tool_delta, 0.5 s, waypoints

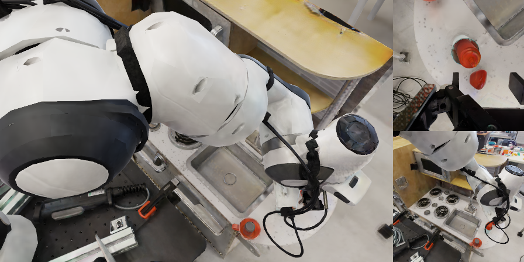R 260 752 264, 2 100 10, -5 -10 99, 64. Camera 897, 0 87 50, 100 0 0

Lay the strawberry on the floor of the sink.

R441508581492501514501
